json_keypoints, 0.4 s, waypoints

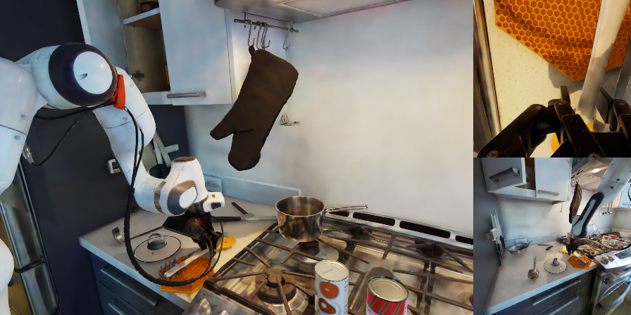R 576 74 25, 17 0 -99, -5 100 0, 33. Camera -8 -553 568, 75 61 -26, 61 -79 -8
{"arm": {"points": [555.6, 73.2, 142.9, 577.3, 47.3, 24.8, 574.5, 100.2, 24.6]}}

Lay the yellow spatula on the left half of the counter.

{"arm": {"points": [559.1, 73.6, 143.0, 581.7, 48.2, 24.9, 578.6, 101.0, 24.8]}}
